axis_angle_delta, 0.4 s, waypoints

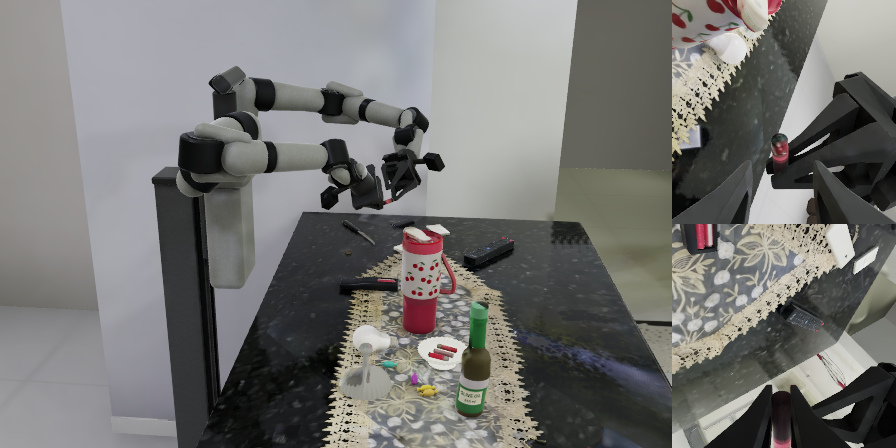R 375 -107 250, 38 61 -70, -17 79 59, 9. L 408 -81 274, -23 -88 -41, -43 -28 86, 33. Camera 438 -1755 800, -9 93 -34, 100 10 0

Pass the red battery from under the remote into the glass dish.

right position: -0.7 -2.3 0.7; rotation: -0.46 0.43 -0.78 1.0; gripper: 0.6
left position: 1.4 6.3 0.6; rotation: 0.21 -0.72 -0.66 27.3; gripper: 3.3
